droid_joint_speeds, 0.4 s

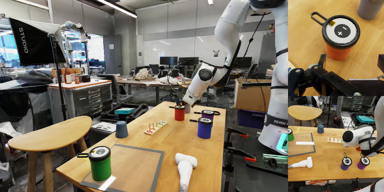R joints -4 8 -7 -148 -108 150 -35, 461 -152 116, 38 -58 -72, -82 -57 2, 82. Camera 251 832 426, 46 -86 -23, -88 -48 -1

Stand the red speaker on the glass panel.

[-0.01, 0.00, 0.00, 0.01, 0.01, 0.02, -0.02, 0.00]
